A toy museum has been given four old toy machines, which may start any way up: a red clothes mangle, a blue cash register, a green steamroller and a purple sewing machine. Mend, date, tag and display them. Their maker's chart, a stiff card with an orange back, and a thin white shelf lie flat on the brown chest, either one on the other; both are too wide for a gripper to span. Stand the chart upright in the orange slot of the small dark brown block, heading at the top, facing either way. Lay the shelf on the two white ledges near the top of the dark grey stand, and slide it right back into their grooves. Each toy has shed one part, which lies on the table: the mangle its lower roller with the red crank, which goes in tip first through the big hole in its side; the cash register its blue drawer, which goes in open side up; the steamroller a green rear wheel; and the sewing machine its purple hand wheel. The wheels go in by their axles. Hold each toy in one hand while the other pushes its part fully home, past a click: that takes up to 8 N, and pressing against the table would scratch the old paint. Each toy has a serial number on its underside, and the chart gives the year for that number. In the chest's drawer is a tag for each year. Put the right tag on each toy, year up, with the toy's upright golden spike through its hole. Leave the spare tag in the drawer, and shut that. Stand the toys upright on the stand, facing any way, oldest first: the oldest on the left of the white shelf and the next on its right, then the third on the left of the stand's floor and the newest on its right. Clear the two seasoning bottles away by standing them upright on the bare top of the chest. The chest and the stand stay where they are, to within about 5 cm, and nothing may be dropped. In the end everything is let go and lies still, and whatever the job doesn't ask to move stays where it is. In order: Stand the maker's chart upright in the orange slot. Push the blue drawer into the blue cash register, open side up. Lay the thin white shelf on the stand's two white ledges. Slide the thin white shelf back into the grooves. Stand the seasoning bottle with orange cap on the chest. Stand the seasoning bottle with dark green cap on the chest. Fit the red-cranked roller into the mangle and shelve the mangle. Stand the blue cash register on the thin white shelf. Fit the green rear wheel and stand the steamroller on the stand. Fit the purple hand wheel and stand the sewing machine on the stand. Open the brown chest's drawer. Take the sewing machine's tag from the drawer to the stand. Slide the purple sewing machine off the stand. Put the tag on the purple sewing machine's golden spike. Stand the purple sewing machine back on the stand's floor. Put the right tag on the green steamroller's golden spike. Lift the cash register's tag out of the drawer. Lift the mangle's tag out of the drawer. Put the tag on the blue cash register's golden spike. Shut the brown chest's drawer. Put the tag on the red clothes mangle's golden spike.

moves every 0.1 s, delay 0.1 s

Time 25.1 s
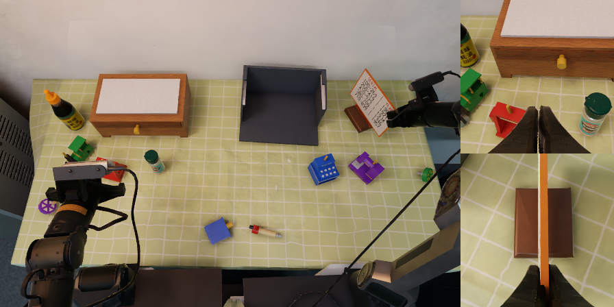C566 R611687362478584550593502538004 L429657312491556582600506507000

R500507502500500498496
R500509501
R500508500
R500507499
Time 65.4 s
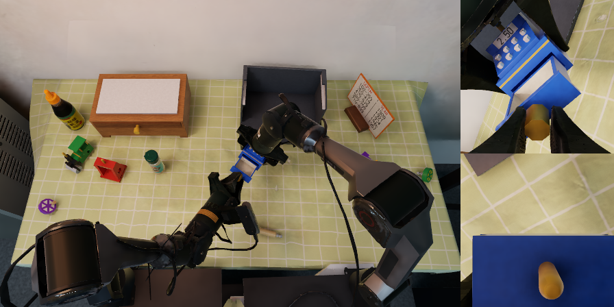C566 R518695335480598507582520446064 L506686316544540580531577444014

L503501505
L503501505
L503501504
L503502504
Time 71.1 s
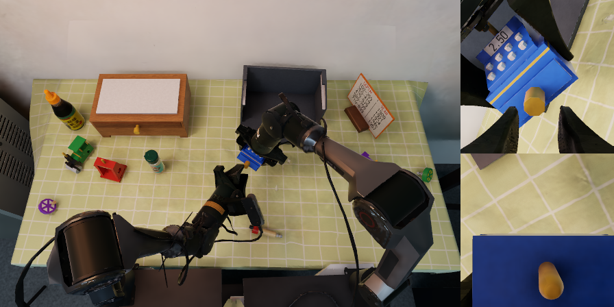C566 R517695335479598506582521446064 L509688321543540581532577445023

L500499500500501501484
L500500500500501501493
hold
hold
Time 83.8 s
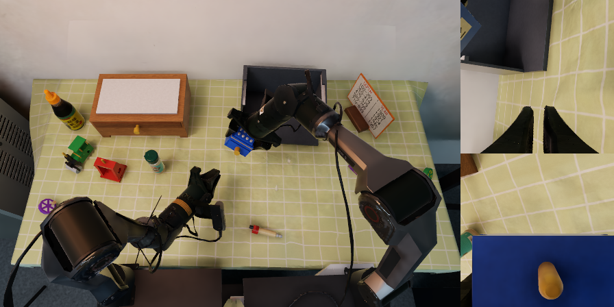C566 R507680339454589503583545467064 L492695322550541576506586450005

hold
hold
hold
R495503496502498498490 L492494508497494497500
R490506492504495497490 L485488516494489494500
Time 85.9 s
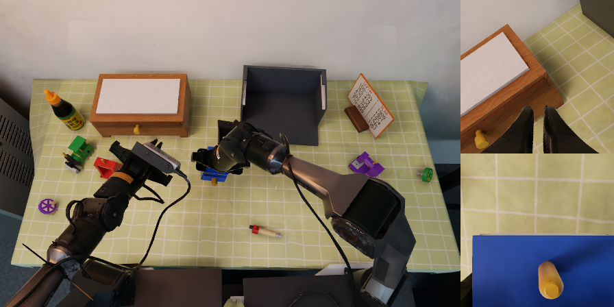C566 R489693324472595511596528501064 L457664329524551582583533455005

R469516482514487492490 L471483478495485486500
R468516481514487492490 L471485477495483488500
R467516481514487492490 L469489478495481490500
R469515482514487493490 L468491479496481492500
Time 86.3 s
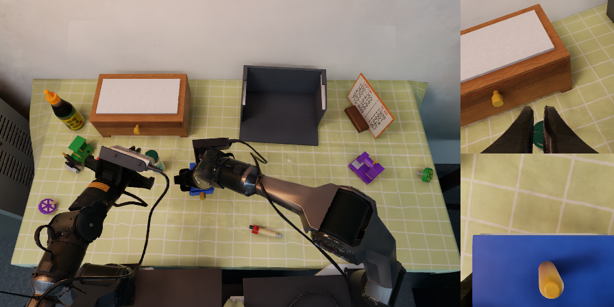C566 R479699317480596519597517519064 L446661323516554583594516471005

R479510488511490495490 L477492485498486495500
R484509490509492495490 L481492487499488496500
R486508492508493496490 L483492488499489497500
R486508493508494496490 L484492488499490497500
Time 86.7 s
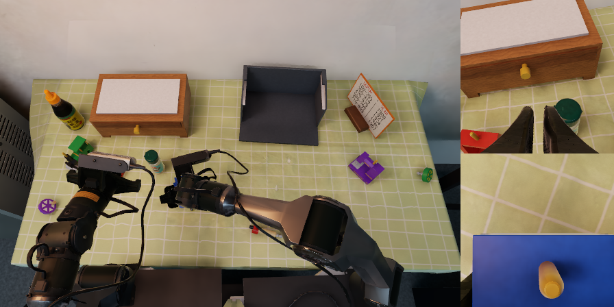C566 R471704312483595526595508532064 L438660318504557582599510488005

R488507493507495496490 L486492489500491498500
R492504495505496497490 L491492492501494499500
R496504498504497498490 L492492494501495499500
R498505500503498499490 L493493494501496499500
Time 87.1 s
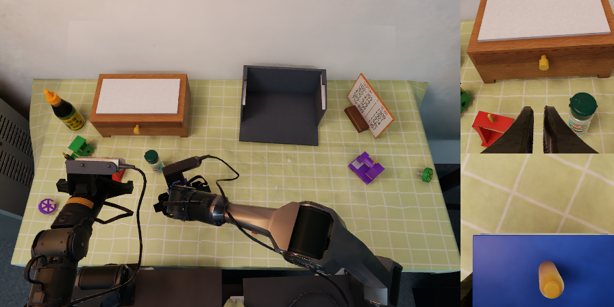C566 R468707309485594530593503537064 L433659315498557582600507498005

R498506501503499499490 L493493494501496499500
R498507500503499499490 L495492494501496499500
R497507500503498500490 L495492494501496499500
R496506500503498500490 L494492494501496499500
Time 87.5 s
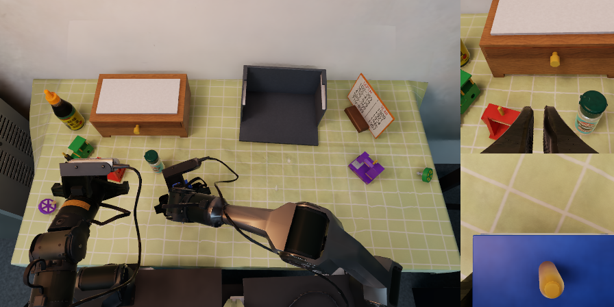C566 R468709309487594530593501537064 L430659313493558581600506504005

R496504500503498501490 L497492495
R497502500503498501490 L499492497
R497500500503499501490 L501493498
L502493499
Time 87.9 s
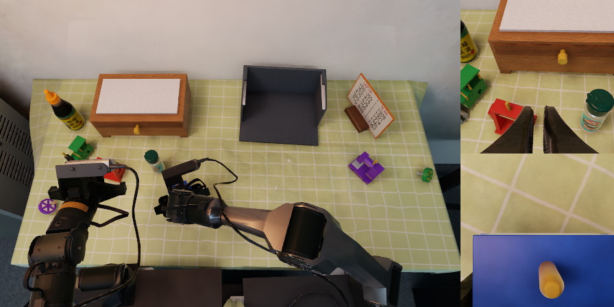C566 R467711309486594531593501537064 L428659312491558581600506507005

L502492499
L502492499
L502494499
L501497499
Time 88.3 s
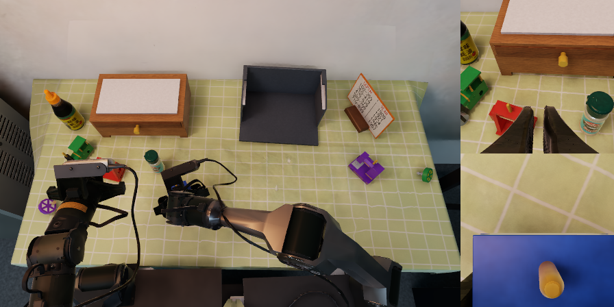C566 R467711309486594532593501537064 L428658312491557581600505507005

hold
hold
hold
hold
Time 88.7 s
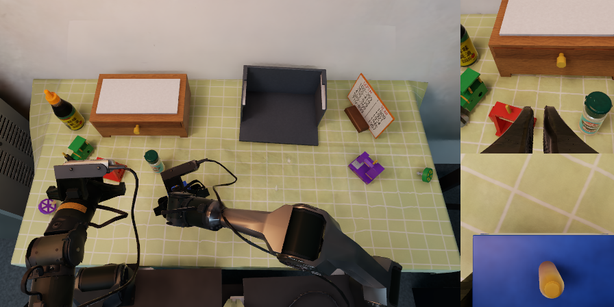C566 R467711309486593533593501538064 L429658312492557582600506506005

hold
R500503500499500499490
R501506500498500499490
R501508499497501498490
R500509499497501498490
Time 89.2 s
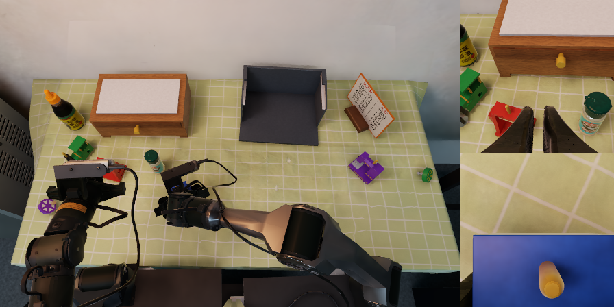C566 R467712309486594533592500538064 L429658312492557582600506506005

R500508499497501499490
R501508500
R501505500
R500504500
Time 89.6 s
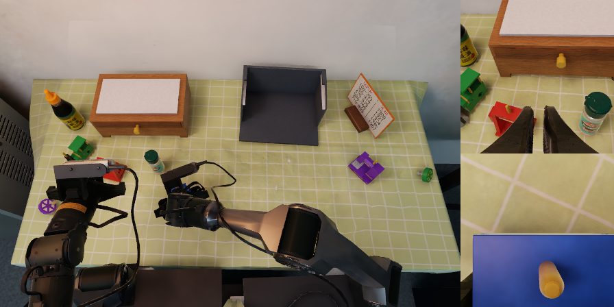C566 R467714309487594531592500538064 L429658312492557582600506506005

R500504500
R500504500
R500504500499501499522
R500504500499501499522
R501503500499501499518
R503504500
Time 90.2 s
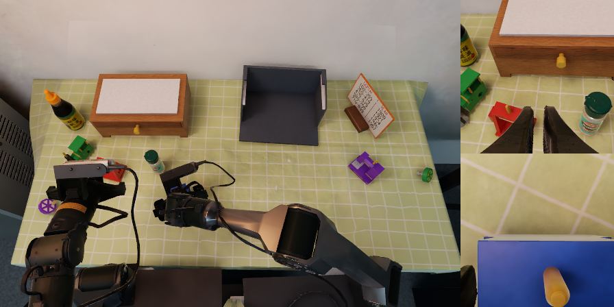C566 R466714309486594531593501538083 L429658312492557582600506506005

R504503500
R503502500
R502501500
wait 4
R503488496 L497502509498500500494
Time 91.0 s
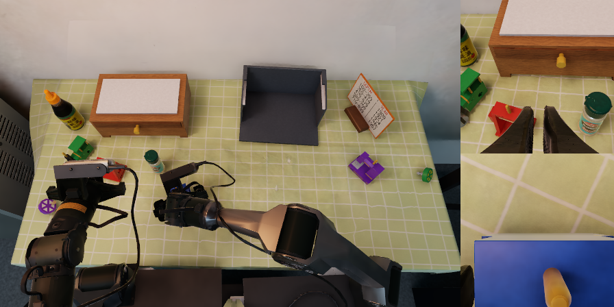C566 R466715309487594530593501537085 L429658312492557582600506506005

R504476493 L493503519496500499494
R504464489498500502500 L488505530494501499500
R502455487497500505500 L486505536493501499500
R499453485495500509460 L484506538493501499500
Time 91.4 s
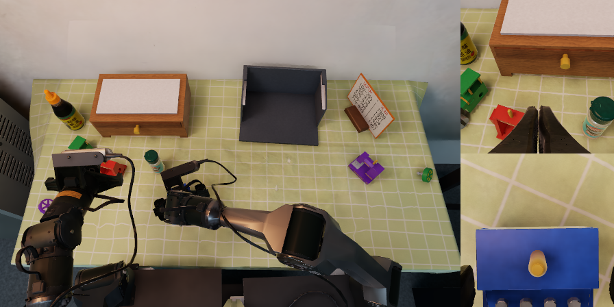C566 R467708308487595530593501536085 L426658318492561579600505506000

R498454484494500511460 L482507539493501499500
R496455484492500513460 L481508539493501499500
R494456485492500515479 L482508539492501499500
R489459486491500518492 L482509538492501499500
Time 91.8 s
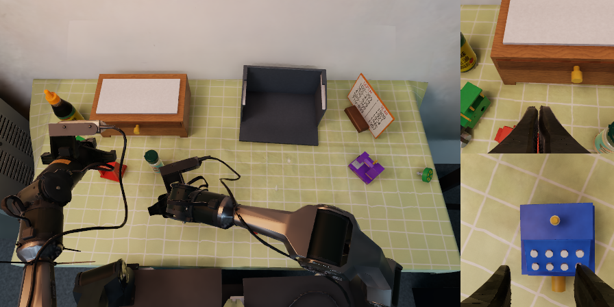C566 R466694303476594523592515535036 L421660330494568573600504504000

R483462487490500521500 L482510538491501499500
R475470490491501523500 L484512536491501499500
R469477492491502524500 L485513535490501498500
R467481497493505525500 L484514534490501498500
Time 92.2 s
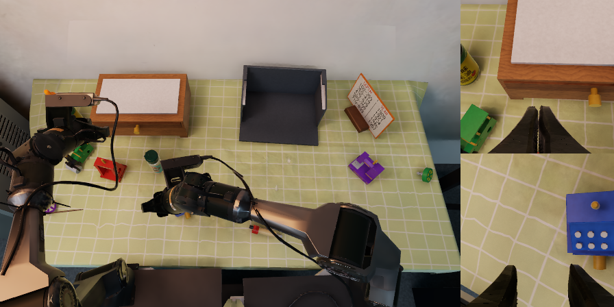C566 R461684299458590513588537531032 L416662344495574567600504503000

R467483502494506525500 L483514534489501498500
R469481508495509525500 L483514534489501498500
R471480513495510525500 L484514533489501498500
R476481519497513523500 L484515533489501498500
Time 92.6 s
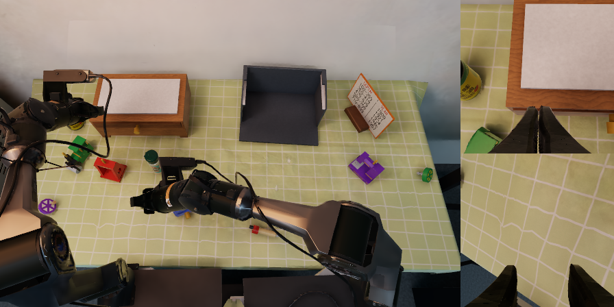C566 R451681299437577511577560521032 L411664356498580560600502501000

R480482524498514522500 L484515532489501499500
R485485529499516520500 L483516532489501499500
R489486533499518519500 L483516531489501499500
R494486535499519519500 L486515526490500498500
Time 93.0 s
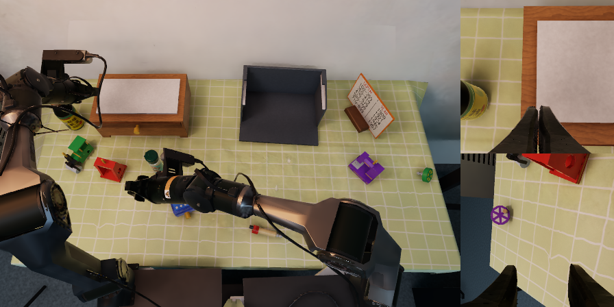C566 R445676307424562520564576508032 L406667369499585552600501499000

R497486536499519519500 L488514521490500498500
R501485537501518519500 L493511511493500499500
R503484536501518518500 L496509503495500500500
R507483537502519518500 L498508499497499500500
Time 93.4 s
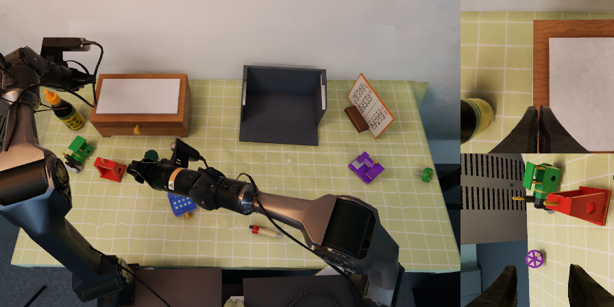C566 R444672318419547535548587496032 L402669376501589546600500498000

R511483538502519518500 L499507498
R516485538503519517500 L499507498
R520486539503520516500 L499507499
R525488539503521514500 L500506499
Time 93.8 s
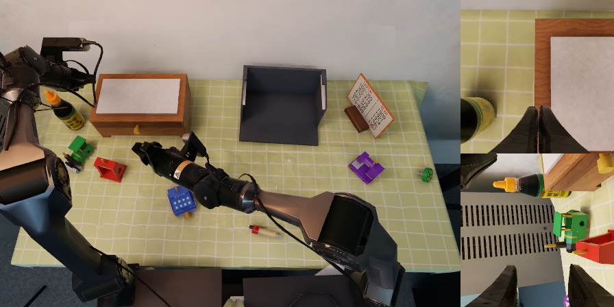C566 R447668329420531552530595489032 L402670376500589545600500499000

R528490538503522513500 L500505499
R531496537504522511500 L501502499
R532500536505522509500
R530510534505522508500
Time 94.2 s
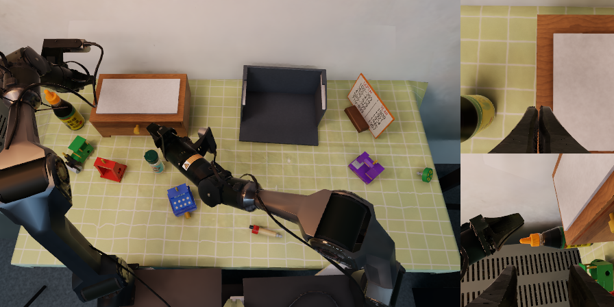C566 R456666341431520570514598486032 L402671376500590544600500499000

R528518532505521506500
R524526528505520505500
R522529524505519505500
R521529521505518505500
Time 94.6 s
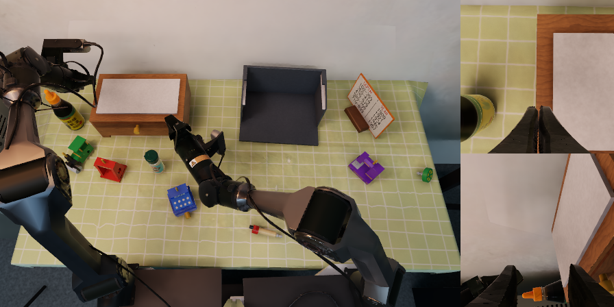C566 R464674351447514584507599488032 L402671376500590544600500499000

R520524518506517505500
R514514512505512504500
R513510509506510503500
R512508507506509503500
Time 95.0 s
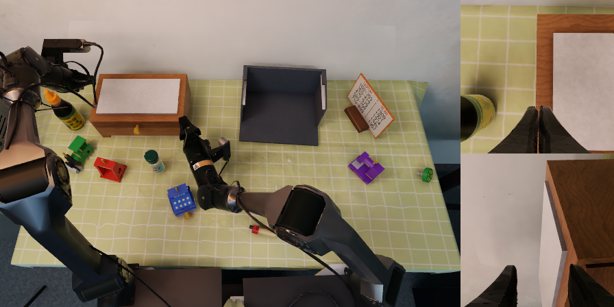C566 R470685356462510592503600490032 L402671376500590544600500499000

R511507507506509503500
R510507506505508502500
R507502504504506502500
R504498505503504502500
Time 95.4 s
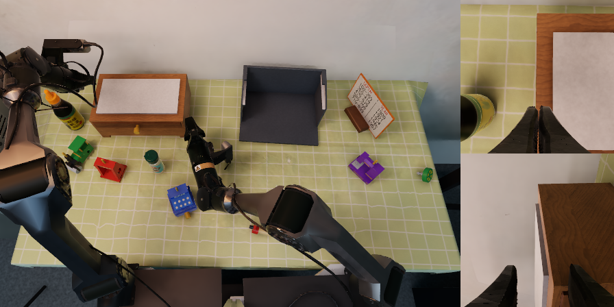C566 R473689358469506595501600494031 L402671376500590544600500499000

R502495506503502502500
R500495508503502501500
R500495509503502501500
R500496509503502500500
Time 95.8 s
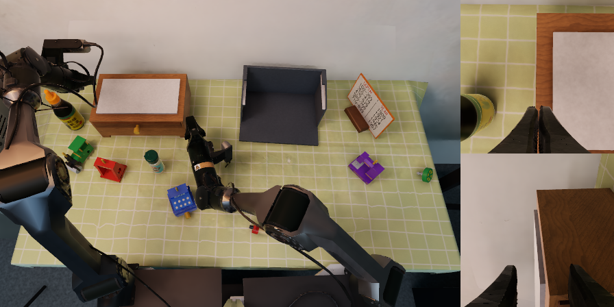C566 R474690360471505596500600495031 L402671376500590544600500499000

R500496508
R500497505
R500497502
R500497501
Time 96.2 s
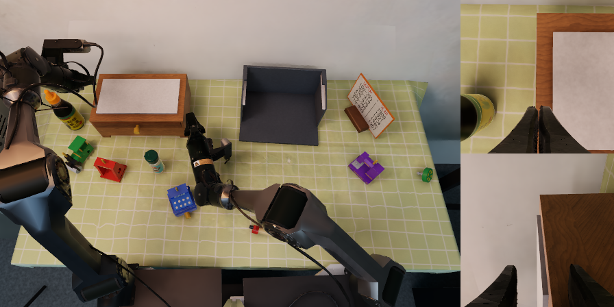C566 R473690362472504596500600496031 L402671376500590544600500499000

R500497500
R500497500
R500497500
R500497500
R501498500
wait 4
L500510505
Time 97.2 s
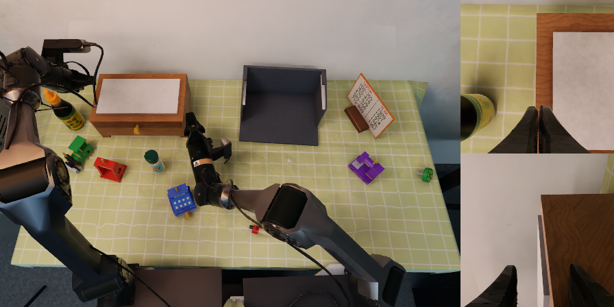C566 R473689362472503596500600497031 L402671376500590544600500499000

L500519511
L500527516
L501531520500501500500
L502522516
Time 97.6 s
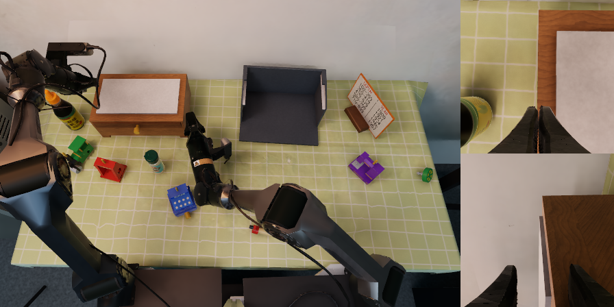C566 R474689363473503596500600497031 L401677378500591542600500500000

L502518514
L501513514503501500500
L501513515504501500500
L502510512503501500500
